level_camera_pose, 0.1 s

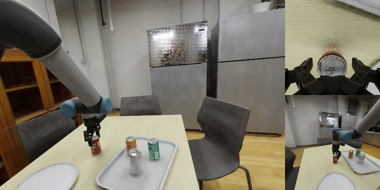R -323 421 732, 0 100 0, -14 0 -99, 84. Camera 507, -2 23 97, 99 10 0
R419605433500600500486500401084

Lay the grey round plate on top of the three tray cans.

R419606433500600500486500401085
